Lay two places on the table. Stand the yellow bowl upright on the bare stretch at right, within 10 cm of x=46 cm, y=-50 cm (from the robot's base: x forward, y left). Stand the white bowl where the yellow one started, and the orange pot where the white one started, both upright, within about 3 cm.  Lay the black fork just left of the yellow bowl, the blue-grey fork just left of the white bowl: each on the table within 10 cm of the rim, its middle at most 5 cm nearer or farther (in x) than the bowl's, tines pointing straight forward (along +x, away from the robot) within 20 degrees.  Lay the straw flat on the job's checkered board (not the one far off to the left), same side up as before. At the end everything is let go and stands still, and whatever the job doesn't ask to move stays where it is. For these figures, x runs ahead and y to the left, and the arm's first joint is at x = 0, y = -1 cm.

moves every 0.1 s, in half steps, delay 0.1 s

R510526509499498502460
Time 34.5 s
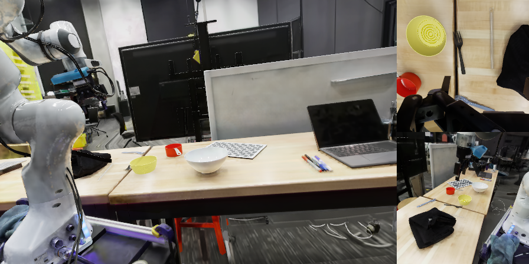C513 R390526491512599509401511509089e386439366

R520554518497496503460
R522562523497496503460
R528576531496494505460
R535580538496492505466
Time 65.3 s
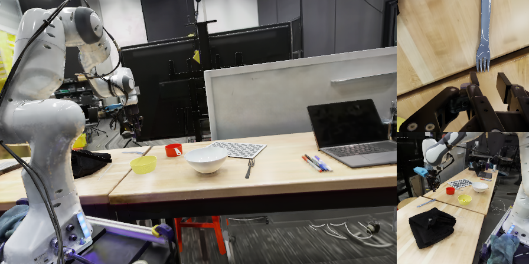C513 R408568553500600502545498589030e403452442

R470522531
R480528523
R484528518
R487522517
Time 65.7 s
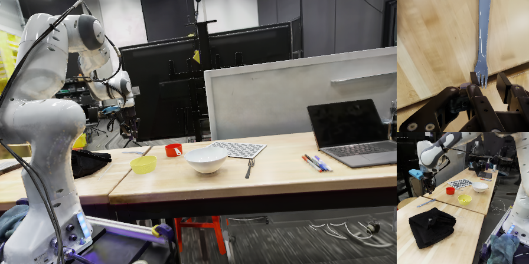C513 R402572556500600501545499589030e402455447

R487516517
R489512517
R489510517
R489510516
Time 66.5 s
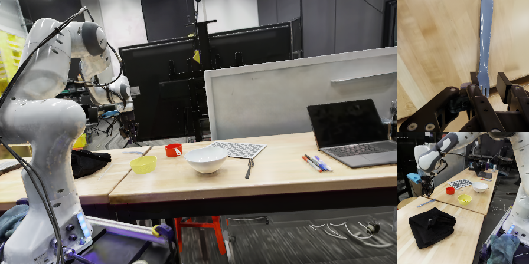C513 R400577558500600499545501589030e401459451

R498496512
R498496508
R499498504
hold
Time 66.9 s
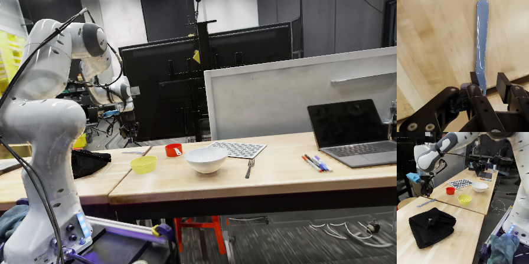C513 R400577560500600500545500589030e401460451

hold
hold
R499500496
R499498496
hold
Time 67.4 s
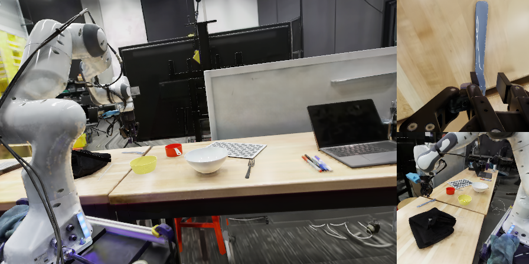C513 R399577560500600500545500589030e401460451

hold
hold
hold
R496524501500498500500
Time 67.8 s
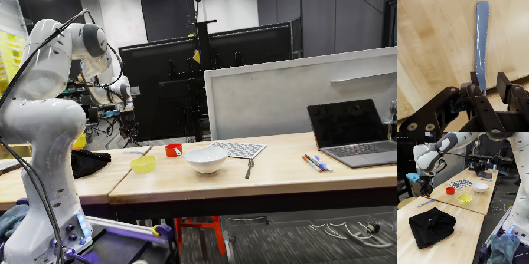C513 R399577560500600499545501589030e401460452

R493544504
R492554506
R495558511
R497550516506498500500
R501542517507498498500
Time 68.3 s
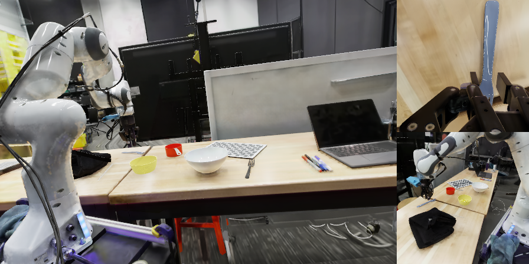C513 R398583558499600496544503590030e401462454

R501534517507498498500
R502528515507498498500
R502524515507498498500
R504524516507500498500
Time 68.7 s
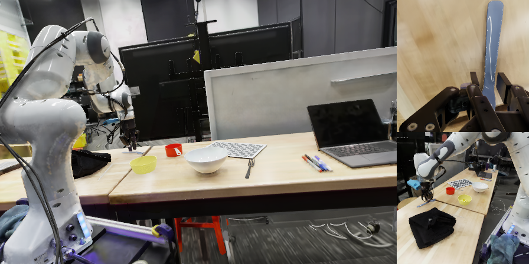C513 R398588559499600496544503590030e401465456

R504524516507500498500
R504522516507500498500
R504516514507500498500
R504512514507500498500
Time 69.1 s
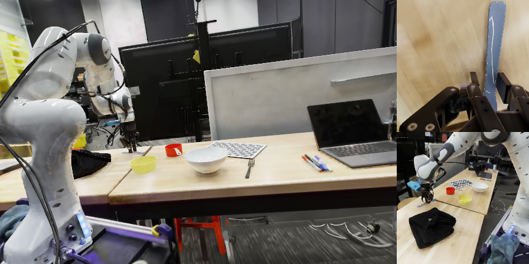C513 R397591559499600496544503590030e401466457

R506506514507500498500
R506504514507500498500
R506504514507500498500
R507504512507500498500
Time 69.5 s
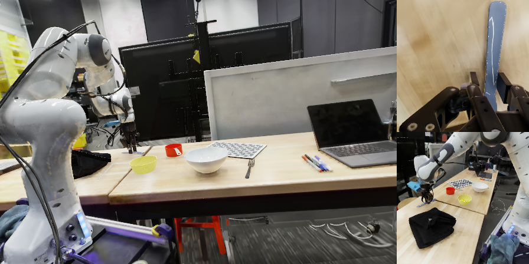C513 R397592559499600497544503590030e401467457

R503506509
R503504505
hold
hold
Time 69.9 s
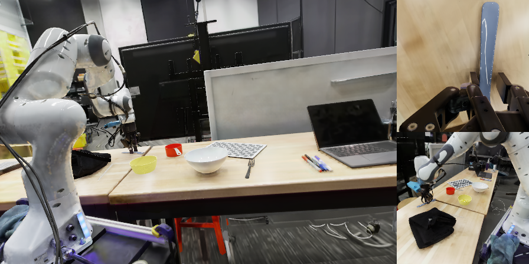C513 R398592561500600499544501590030e401467457

hold
R499500496
R499500496
R499500496
R499500496
R499498496
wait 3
R501496498500500500470
R501494498500500500470
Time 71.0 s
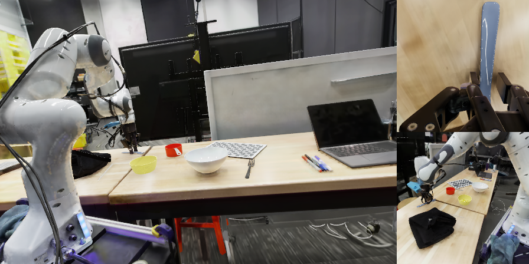C513 R398593561500600500544500590028e401467457

R501494498500500500474
R501494498500500500483
R501494498500500500485
R501496498500500500485
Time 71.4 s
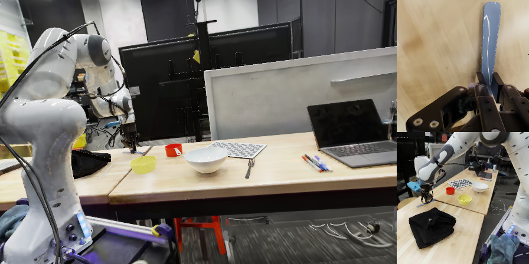C513 R398592561500600500544500590015e401467457

R500480494500500500485
R500464492
R502430488
R501400482
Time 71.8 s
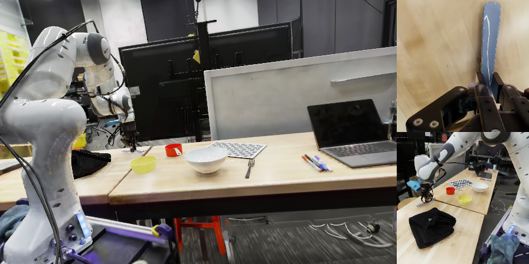C513 R398590561500600501544499590014e401465456

R500418479
R498446479
R496478480493500502490
R494500484493500504490
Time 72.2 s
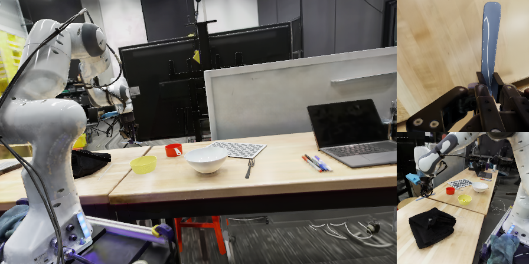C513 R399578560502600503544497590014e400460451

R493508488493500504490
R493506494
R494502500
R495500503
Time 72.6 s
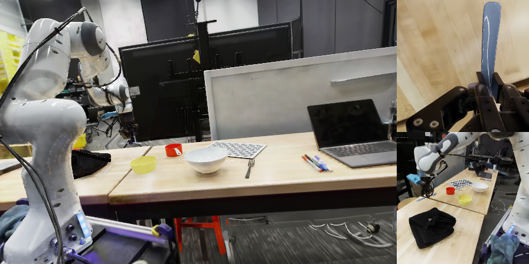C513 R399578558501600500544500590014e400459451

R498500506
R500500506
R502500507
R502500507
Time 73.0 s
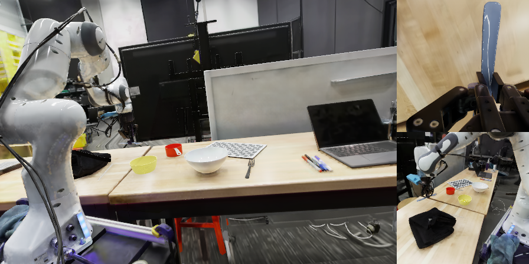C513 R398578558500600499544501590014e400459451

R502500507
R500502506
R499504504
R499504502
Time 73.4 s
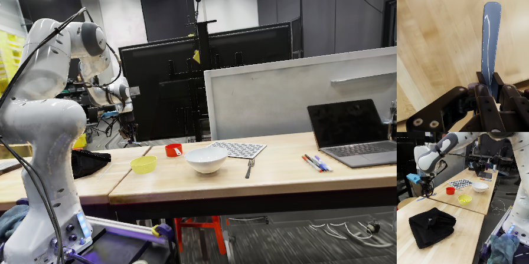C513 R398578558500600499544501590014e400459451

hold
hold
hold
hold
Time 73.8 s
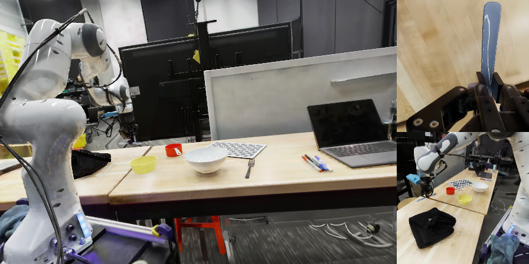C513 R398578559500600499544501590014e400459451

R501482484500488500490
R502466465500474500490
R505462449501462498490
R507462433501454498490
R508468419501450498490
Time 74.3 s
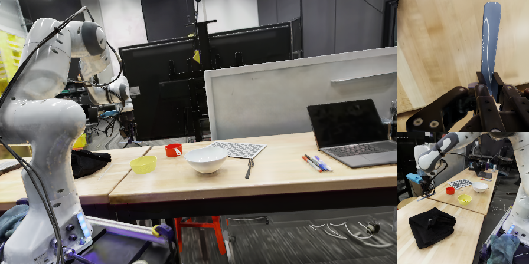C513 R398576557499600499532501595014e401458449

R509476415501448496490
R509482413503448497490
R511484416505446497490
R510488419506446495490
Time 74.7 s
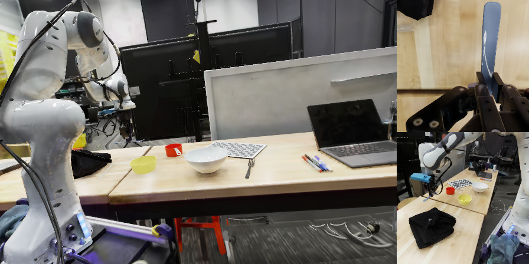C513 R398574548498600497506503600014e402453443

R511488420507446496490
R511490422507446496490
R511490420507446496490
R511492420507446496490
